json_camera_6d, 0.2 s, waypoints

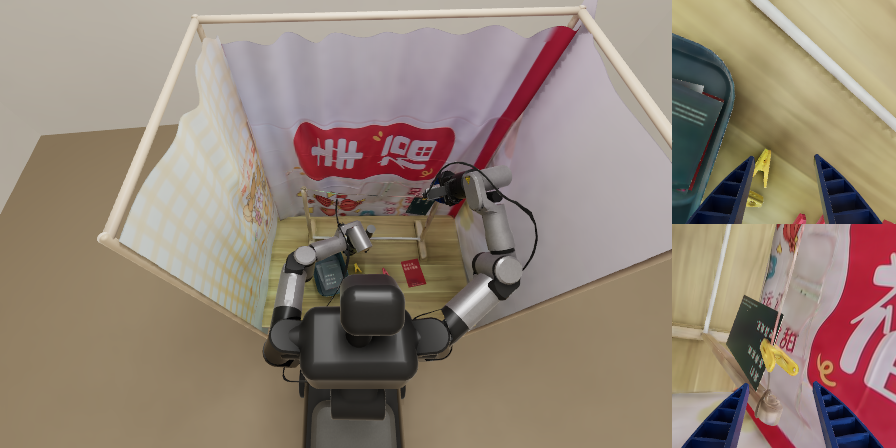R 387 -126 1142, -21 2 98, -27 -96 -4, 50. L 86 121 1443, -2 25 97, 75 -63 18, 46. Camera 1456, -2 -47 -88
{"right": {"position": [0.387, -0.126, 1.142], "rotation": [-0.939, 0.273, -0.211, -0.270, -0.962, -0.043], "gripper": 0.050}, "left": {"position": [0.086, 0.121, 1.443], "rotation": [-0.659, -0.730, 0.180, 0.752, -0.634, 0.180], "gripper": 0.046}}

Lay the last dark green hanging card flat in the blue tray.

{"right": {"position": [0.387, -0.126, 1.142], "rotation": [-0.939, 0.274, -0.210, -0.271, -0.962, -0.043], "gripper": 0.050}, "left": {"position": [0.120, 0.094, 1.437], "rotation": [-0.786, -0.588, 0.188, 0.608, -0.791, 0.068], "gripper": 0.046}}
